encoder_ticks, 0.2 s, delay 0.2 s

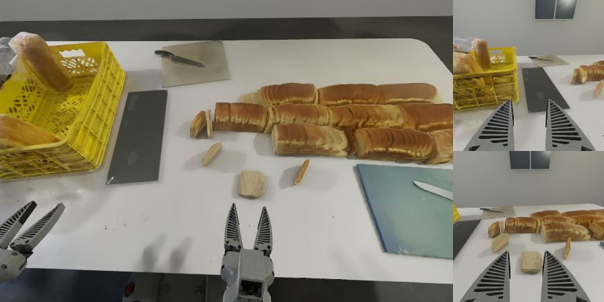R joints -120 5 10 -163 7 -27 3, 354 -289 211, 91 -7 -40, -8 -100 -1, 67. L joints 124 -1 -4 -163 -1 23 -4, 350 236 215, 92 -3 -39, -4 -100 -2, 67. Camera 226 -250 721, 51 4 -86, 3 -100 -3
678,2102,2158,189,2126,1744,2082,67,3455,2040,1998,189,2034,2306,1998,67

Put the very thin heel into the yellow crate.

854,2106,2200,223,2173,1567,2009,35,3324,2097,2083,207,2089,2434,2010,36
